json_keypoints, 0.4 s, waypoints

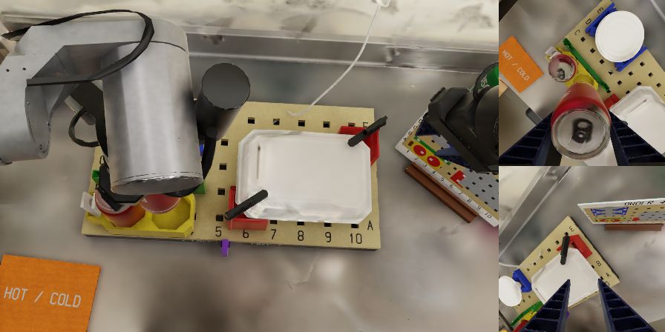R 425 -254 241, 33 11 -94, -59 -76 -29, 39. L 344 131 268, 16 20 -97, 77 -64 -1, 65. Camera 149 13 857, 34 -2 -94, 5 -100 3
{"right": {"points": [386.4, -267.2, 353.4, 442.8, -231.8, 249.3, 408.1, -276.6, 232.1]}, "left": {"points": [324.1, 106.2, 383.6, 376.2, 103.2, 267.5, 310.9, 158.1, 268.0]}}

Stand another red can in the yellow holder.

{"right": {"points": [386.5, -267.0, 353.5, 443.1, -231.1, 249.5, 407.8, -276.8, 232.0]}, "left": {"points": [324.6, 106.6, 296.9, 361.7, 117.0, 181.1, 327.8, 145.4, 181.2]}}
